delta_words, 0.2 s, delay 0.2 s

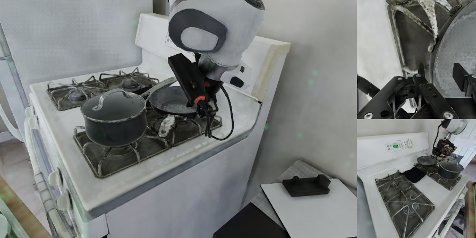R 62 323 577, -21 91 36, -40 -42 82, 45. Camera 437, 3 52 85, 100 -5 0

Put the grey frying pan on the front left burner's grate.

R right 5 down 15 away 3 tipright 2
